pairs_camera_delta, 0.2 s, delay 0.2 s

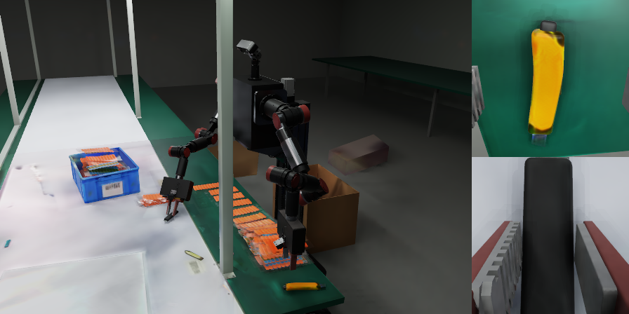R -299 257 1915, -20 95 -22, -94 -12 33, 23. L 179 347 1393, 0 94 35, -24 -34 91, 62. Base. Head 0 48. Camera 925, 0 -94 -34

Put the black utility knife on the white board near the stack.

R: position x=+0 y=+5 z=+1 rotation rx=+0.0 ry=+0.1 rz=+0.0 grip=-23 | L: position x=+0 y=+0 z=+0 rotation rx=+0.0 ry=+0.0 rz=-0.1 grip=+1 | base forward=+0 left=+0 turn_left=+0.0 | head pan=+0.0 tilt=-0.1
